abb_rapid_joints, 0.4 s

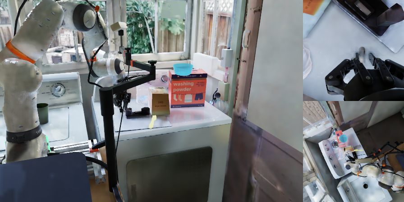R joints -57 40 12 -105 -25 140 -58, 418 -461 13, -15 -8 -99, -51 86 0, 36. Camera -921 -194 565, 89 -30 -34, -32 -95 0
MoveAbsJ [-56.5,40.2,11.8,-105.0,-25.5,139.7,-58.3], vmax, fine, tool0;
g_MoveTo 36.3;

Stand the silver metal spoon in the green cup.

MoveAbsJ [-56.5,40.3,11.9,-104.7,-25.8,139.6,-58.2], vmax, fine, tool0;
g_MoveTo 36.1;
